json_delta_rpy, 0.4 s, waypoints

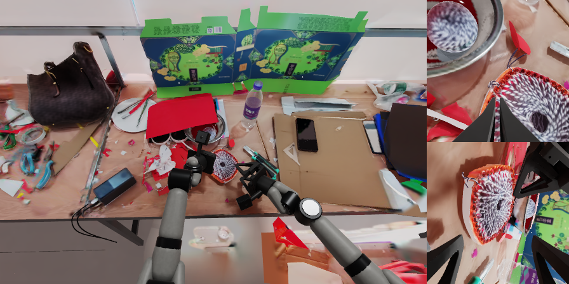R 583 -32 58, 64 63 -44, 32 31 90, 68. L 667 69 37, 62 -48 -62, -44 -87 23, 4. Base. Camera 247 97 790, 54 -4 -84, -4 -100 3

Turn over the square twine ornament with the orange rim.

{"left": {"position": {"x": 1.7, "y": -0.3, "z": 2.9}, "rotation": {"roll": 0.8, "pitch": -0.4, "yaw": 0.2}}}
